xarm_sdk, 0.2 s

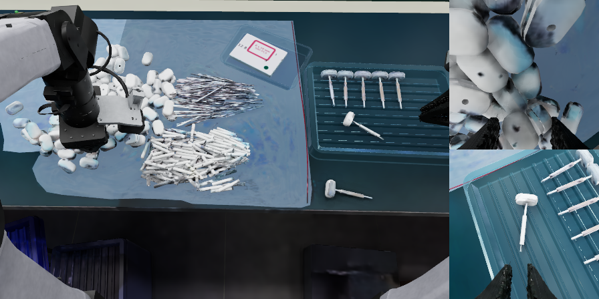R 342 -335 103, 20 64 -74, 90 -42 -12, 14. L 316 250 41, -4 21 -98, -96 -26 -2, 40. Camera 60 -10 557, 42 2 -91, 2 -100 -1
right.set_servo_cartesian([342.0, -335.4, 102.8, -171.1, -41.2, 59.1])
right.set_gripper_position(129)
left.set_servo_cartesian([316.2, 249.5, 41.5, -178.9, 12.1, -74.5])
left.set_gripper_position(362)

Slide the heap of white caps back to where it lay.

right.set_servo_cartesian([336.3, -330.6, 104.8, -168.2, -41.6, 57.0])
right.set_gripper_position(127)
left.set_servo_cartesian([312.7, 249.2, 43.8, -179.9, 12.3, -74.8])
left.set_gripper_position(353)
